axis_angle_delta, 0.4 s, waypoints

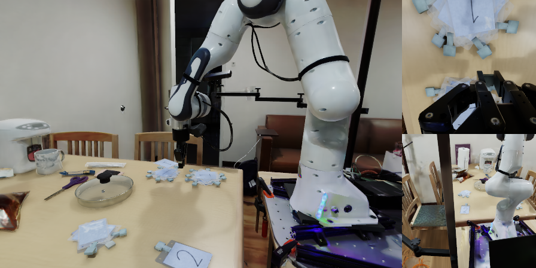R 478 -223 74, 0 0 -100, 2 100 0, 20. Camera 257 609 417, 16 -96 -23, -99 -16 1

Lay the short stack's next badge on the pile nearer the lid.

position: 0.6 -0.6 -3.1; rotation: -0.56 -0.03 -0.83 0.3; gripper: 0.0
